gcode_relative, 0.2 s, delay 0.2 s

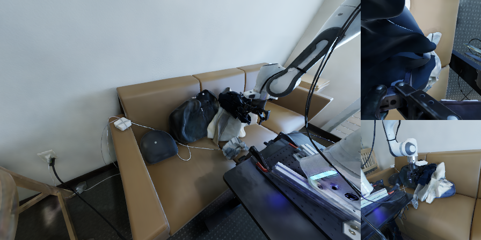R 355 -136 276, -23 -2 -97, -97 -11 23, 87. Camera 95 575 760, 64 -38 -67, -46 -89 6

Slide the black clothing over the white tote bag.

G91 G1 X2.5 Y14.3 Z-9.0 A-0.3 B0.3 C-0.4 S87.3
